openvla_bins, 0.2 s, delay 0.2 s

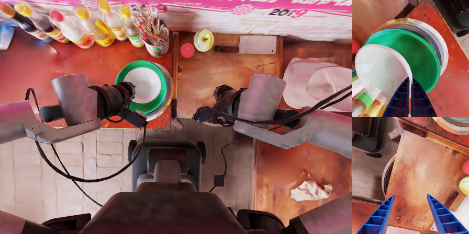R 157 -48 644, -6 -10 99, -33 -94 -11, 62. L -164 -70 646, 16 -16 97, -59 77 23, 3. Camera 827, 5 6 -100

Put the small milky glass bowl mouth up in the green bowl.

128 128 128 128 128 128 158 128 128 135 128 128 128 0
